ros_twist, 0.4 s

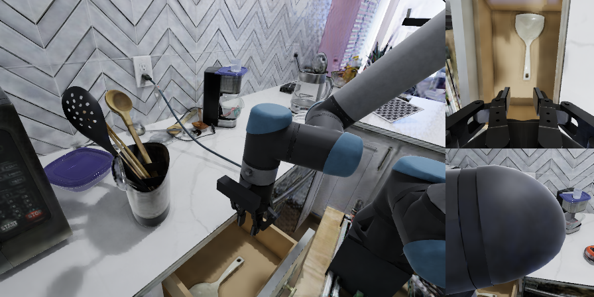R 258 248 27, 0 2 -100, 100 1 0, 32. Camera 75 566 464, 57 -63 -53, -72 -70 6

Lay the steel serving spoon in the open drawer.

twist: {linear: {x: 0.169, y: -0.088, z: 0.140}, angular: {x: 0.10, y: 0.01, z: -0.13}}
gripper: {position: 0.032}
